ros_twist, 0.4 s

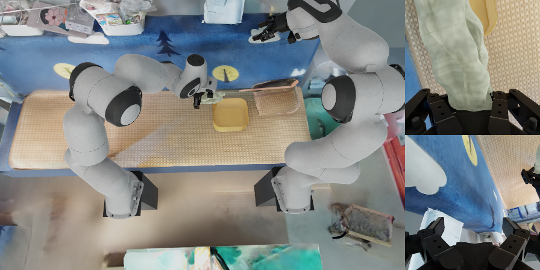R 604 -237 483, 25 72 -65, -90 42 12, 85. L 402 33 224, -1 -2 -100, -98 21 1, 0. Camera -224 28 1360, 36 -1 -93, -3 -100 0

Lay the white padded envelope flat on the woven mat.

right_twist: {linear: {x: 0.133, y: -0.019, z: 0.020}, angular: {x: 0.40, y: -0.01, z: -0.19}}
right_gripper: {position: 0.085}
left_twist: {linear: {x: 0.003, y: -0.137, z: 0.000}, angular: {x: 0.00, y: 0.01, z: 0.14}}
left_gripper: {position: 0.000}
